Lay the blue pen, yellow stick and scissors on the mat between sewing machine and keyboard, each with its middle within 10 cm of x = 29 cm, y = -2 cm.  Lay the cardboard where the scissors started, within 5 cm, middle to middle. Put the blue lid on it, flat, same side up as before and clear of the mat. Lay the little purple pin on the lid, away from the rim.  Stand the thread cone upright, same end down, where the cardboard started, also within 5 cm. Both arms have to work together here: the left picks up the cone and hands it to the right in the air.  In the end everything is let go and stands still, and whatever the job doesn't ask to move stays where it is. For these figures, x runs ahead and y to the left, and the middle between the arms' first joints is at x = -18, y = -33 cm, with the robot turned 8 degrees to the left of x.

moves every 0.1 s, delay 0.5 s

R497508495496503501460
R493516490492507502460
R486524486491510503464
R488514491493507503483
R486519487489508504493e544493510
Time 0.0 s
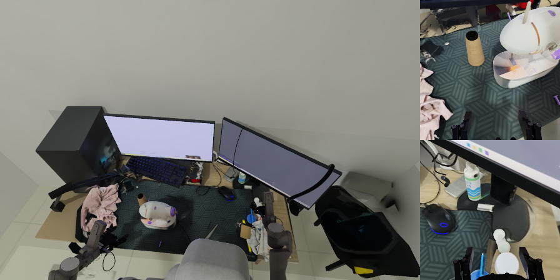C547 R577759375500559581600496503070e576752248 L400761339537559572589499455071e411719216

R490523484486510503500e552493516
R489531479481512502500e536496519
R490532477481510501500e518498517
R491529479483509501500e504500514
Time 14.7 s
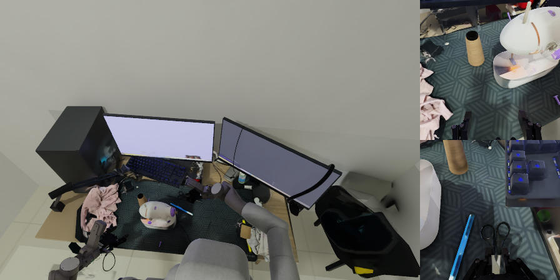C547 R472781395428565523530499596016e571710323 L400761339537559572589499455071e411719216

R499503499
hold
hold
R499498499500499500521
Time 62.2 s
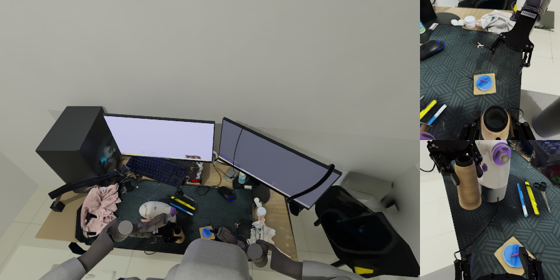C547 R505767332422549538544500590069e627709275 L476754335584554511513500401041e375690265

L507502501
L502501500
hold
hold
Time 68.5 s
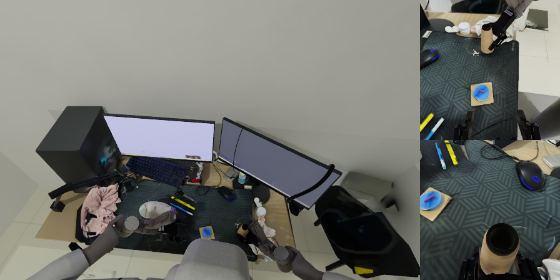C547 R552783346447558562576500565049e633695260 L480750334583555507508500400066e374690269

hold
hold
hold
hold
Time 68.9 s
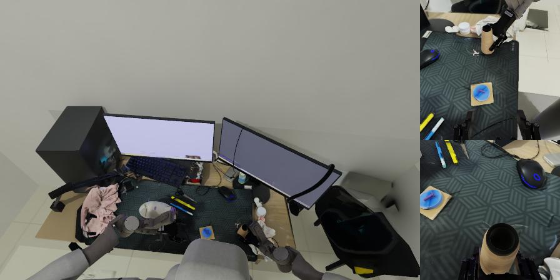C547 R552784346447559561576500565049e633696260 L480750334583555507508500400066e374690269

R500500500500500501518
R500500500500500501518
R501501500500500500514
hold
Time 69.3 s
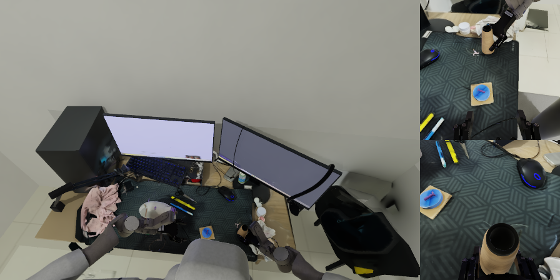C547 R552784345447559561576500565049e633696260 L480750334583555507508500400066e374690269

hold
hold
hold
R503492495
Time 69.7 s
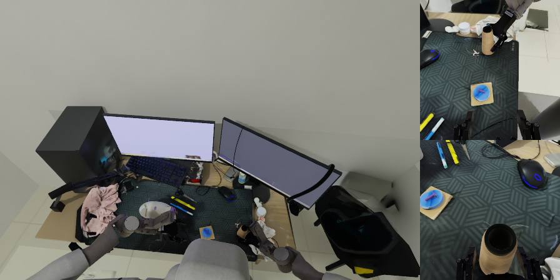C547 R552784345447558561576500565064e633696259 L480750334583555507508500400066e374690269

R507484491
R510478488
R511475486
R514472484
R515469483
R515473485
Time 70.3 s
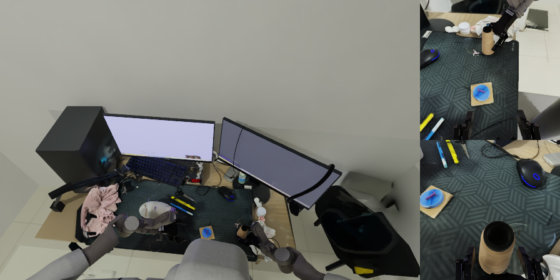C547 R554782344447558561576500565066e634694258 L480750334583555507508500400066e374690269

R513476487
R509483490
R506487493
R502493497
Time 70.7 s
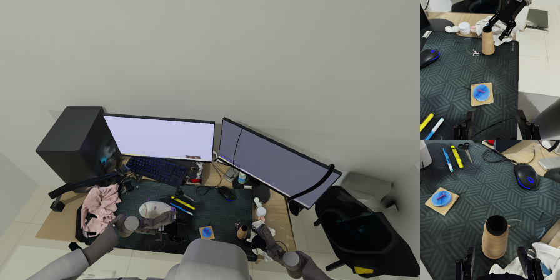C547 R559772338446558561576501566066e634682251 L480750334583555507508500400066e374690269

R500497500
R499498500
R499498500
R499498500
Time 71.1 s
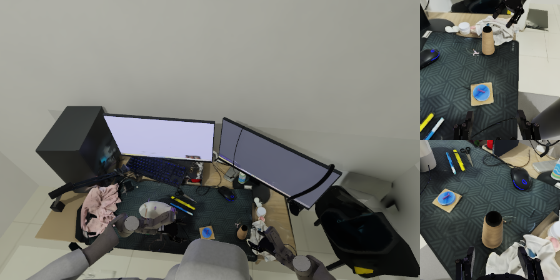C547 R564764333447558561576501565066e633671244 L480750334583555507508500400066e374690269

hold
hold
hold
hold
hold
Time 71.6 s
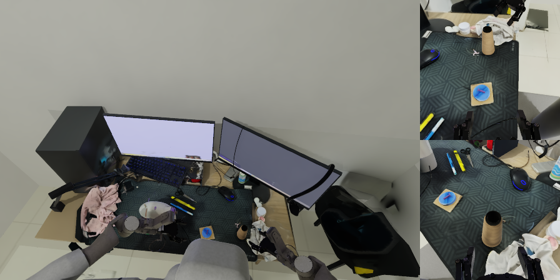C547 R564763332447558561576500565066e632669243 L480750334583555507508500400066e374690269

hold
hold
hold
hold
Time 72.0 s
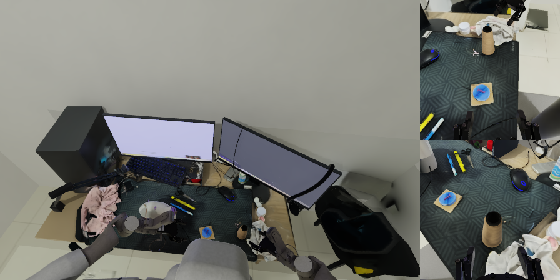C547 R564763332447558561576500565066e632669243 L480750334583555507508500400066e374690269

hold
hold
hold
hold
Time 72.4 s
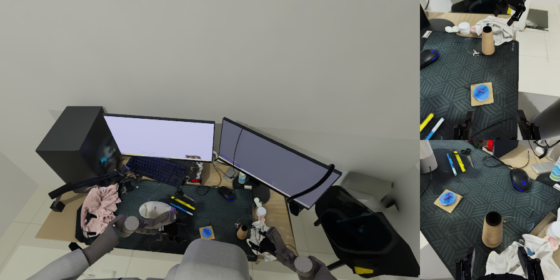C547 R564763332447558561576500565066e632669243 L480750334583555507508500400066e374690269

hold
hold
hold
hold
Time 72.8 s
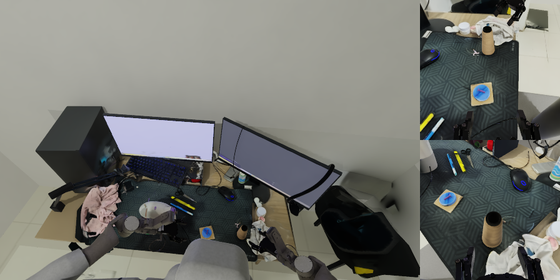C547 R564763332447558561576500565066e632669243 L480750334583555507508500400066e374690269

done
